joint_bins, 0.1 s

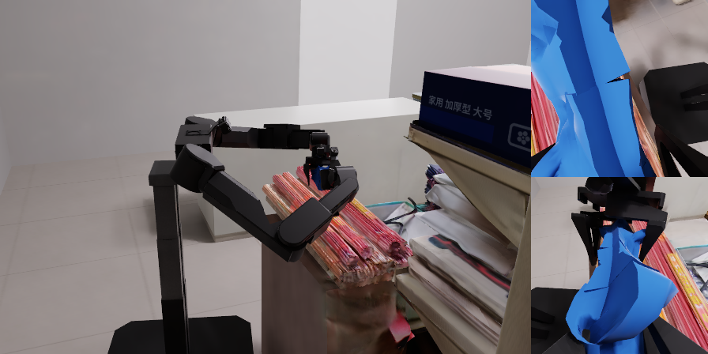R joints -59 30 45 -81 -91 53 66, 565 -49 -86, -8 88 -46, 100 8 -2, 31. L joints 76 -31 -71 85 89 -48 -68, 549 35 -120, -11 -61 -79, -99 16 1, 68. Torso joints 100. Base. Camera 203 -1620 516, 8 94 -34, 100 -9 0

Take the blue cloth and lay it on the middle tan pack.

127 133 128 127 123 130 130 0 131 123 128 127 133 125 125 178 128 128 128 128
